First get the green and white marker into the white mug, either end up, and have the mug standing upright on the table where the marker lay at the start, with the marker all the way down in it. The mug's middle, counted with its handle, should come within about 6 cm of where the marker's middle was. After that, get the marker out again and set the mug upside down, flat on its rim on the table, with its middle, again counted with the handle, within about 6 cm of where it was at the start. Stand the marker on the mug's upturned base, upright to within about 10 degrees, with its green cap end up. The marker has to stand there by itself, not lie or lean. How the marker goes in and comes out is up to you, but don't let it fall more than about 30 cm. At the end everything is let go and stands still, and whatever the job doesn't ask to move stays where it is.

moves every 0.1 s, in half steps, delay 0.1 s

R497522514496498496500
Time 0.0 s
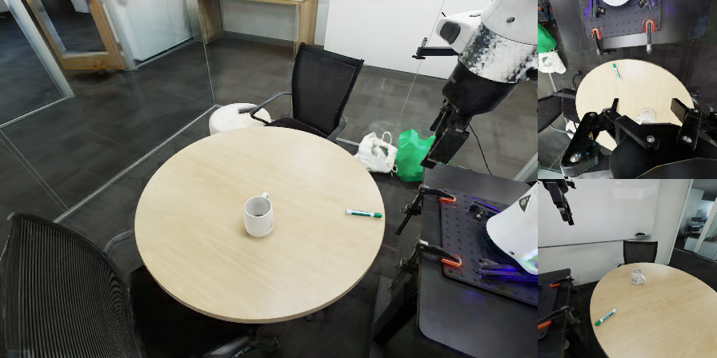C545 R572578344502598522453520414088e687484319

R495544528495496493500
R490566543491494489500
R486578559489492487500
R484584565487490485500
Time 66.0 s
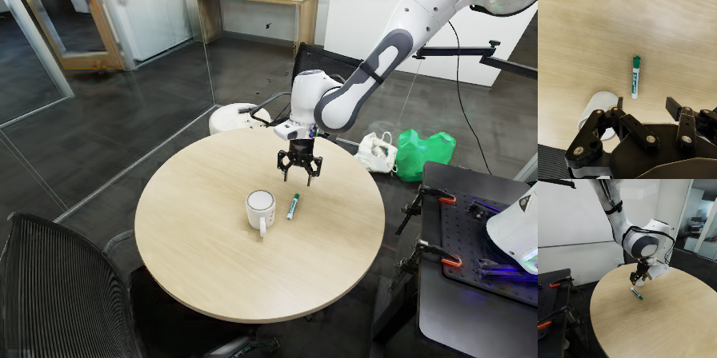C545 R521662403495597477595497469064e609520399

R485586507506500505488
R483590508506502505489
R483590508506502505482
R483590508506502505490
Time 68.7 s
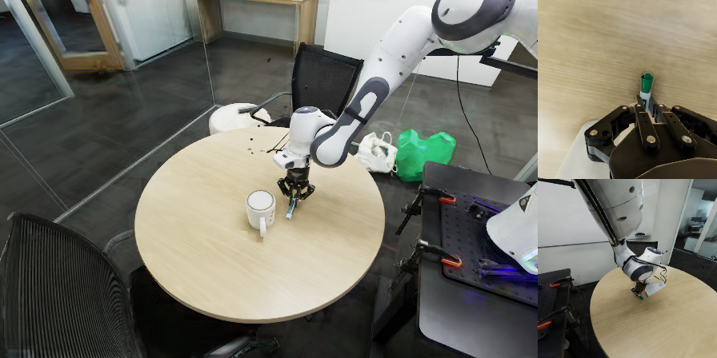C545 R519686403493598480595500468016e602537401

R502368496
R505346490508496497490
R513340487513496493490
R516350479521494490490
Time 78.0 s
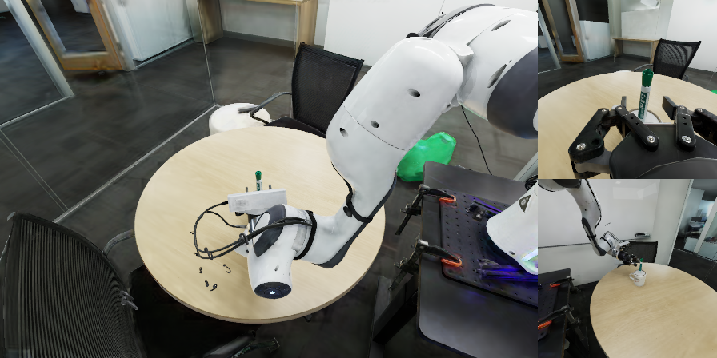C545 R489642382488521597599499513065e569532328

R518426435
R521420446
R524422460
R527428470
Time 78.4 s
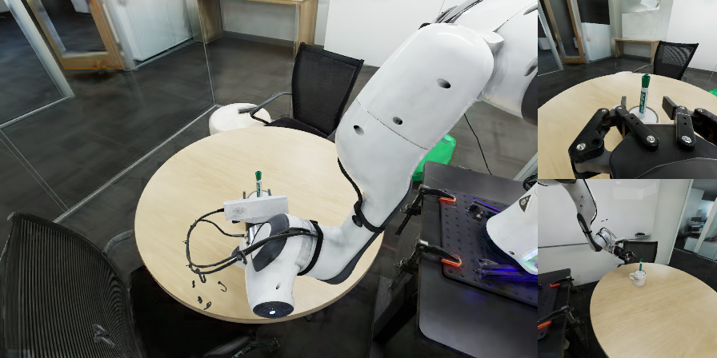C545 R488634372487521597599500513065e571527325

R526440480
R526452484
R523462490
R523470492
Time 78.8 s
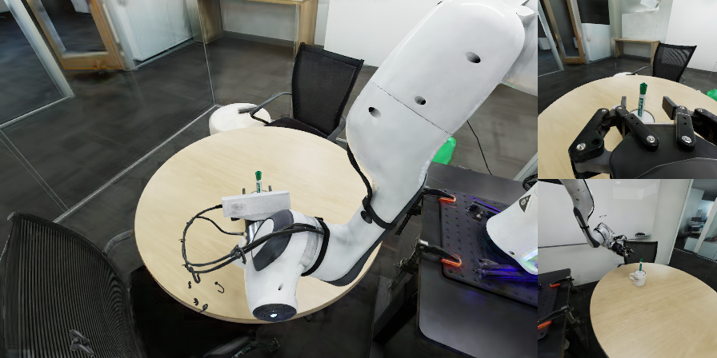C545 R489629370487522597599500513065e573523324

R521476494
R518478496
R518480496
R516480496
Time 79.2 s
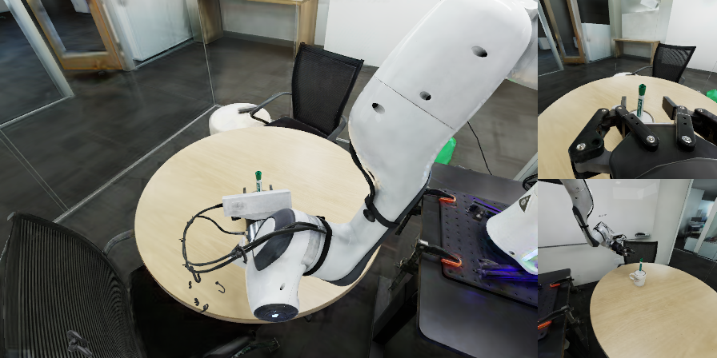C545 R490628369487522597599500513065e573521324

R516480496
R514482497
R510486499
R506492501
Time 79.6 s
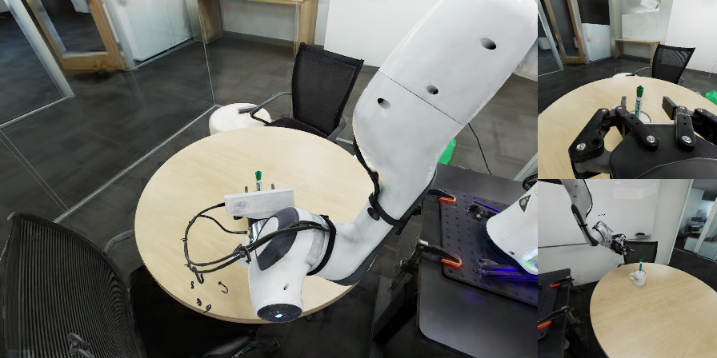C545 R491626369487521597599499513065e574519324

hold
hold
R498506500
R496506500
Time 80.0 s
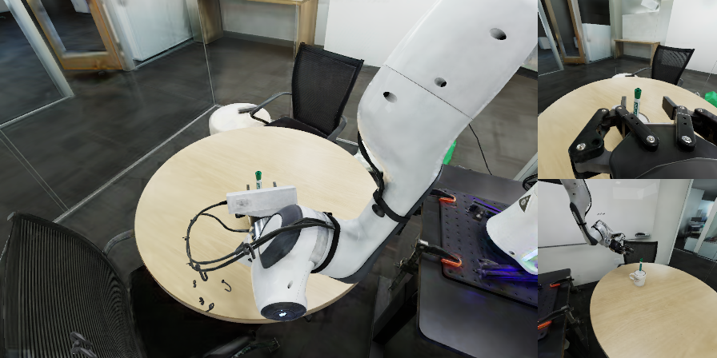C545 R492625369487521597599499513065e575518324

R496506500
R496506500
R496506500
R496506500
R496506500
R496506500
R496506502
R496504502
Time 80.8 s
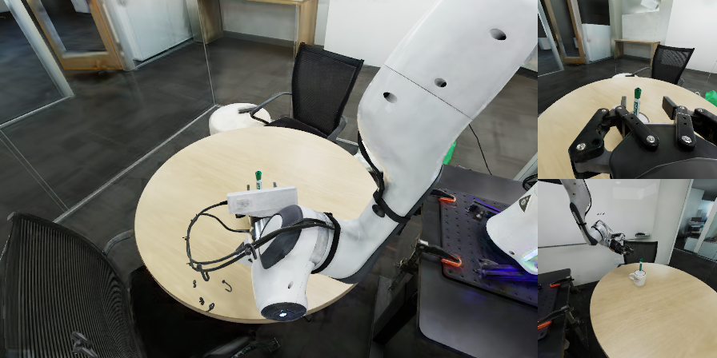C545 R492625369487521597599500513065e575518324

R496504502
R494502501
R494500501
R494500501
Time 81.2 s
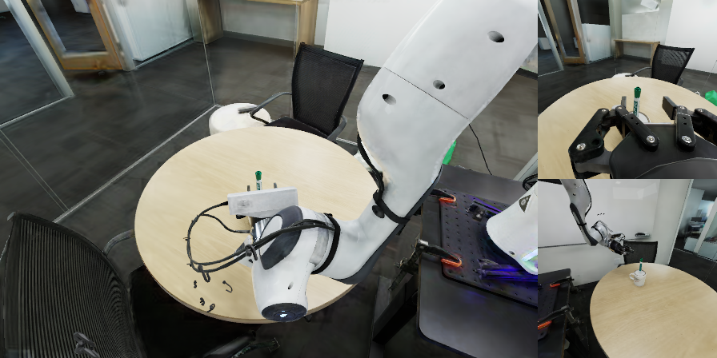C545 R492626369487521597599500513065e575518324

R496500502
hold
hold
hold
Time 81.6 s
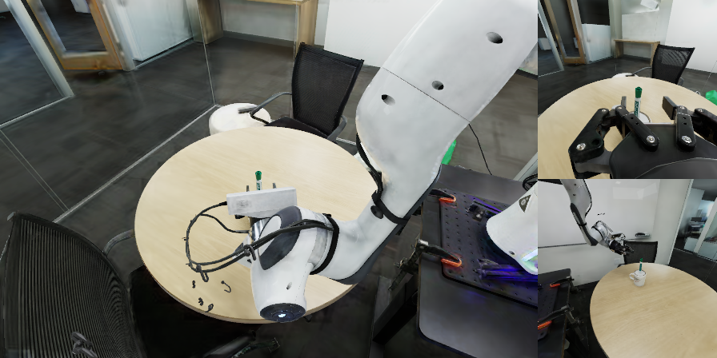C545 R492626369487521597599500513065e574519324

hold
hold
hold
hold
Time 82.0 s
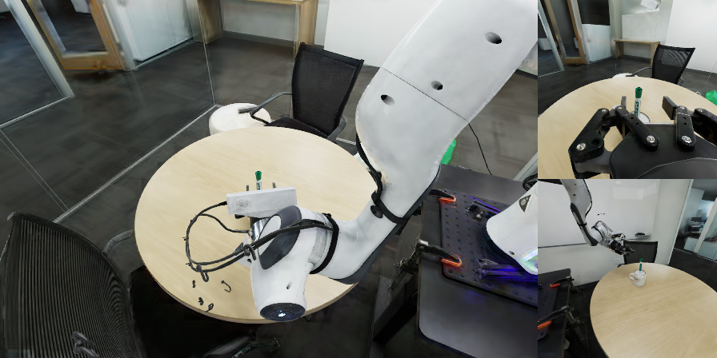C545 R492626369487521597599500513065e574519324

hold
hold
hold
hold
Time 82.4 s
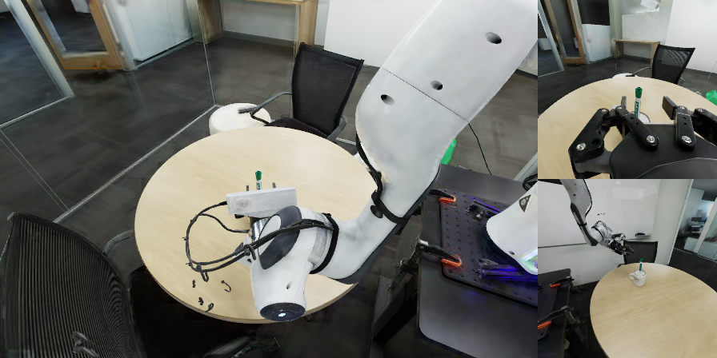C545 R492626369487521597599500513065e574519324

hold
hold
hold
hold
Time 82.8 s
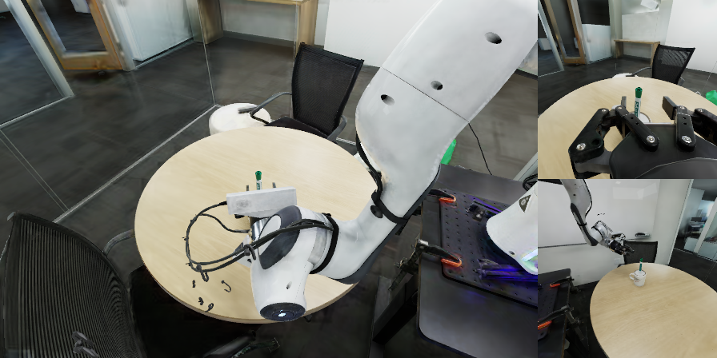C545 R492626369487521597599500513065e574519324

done
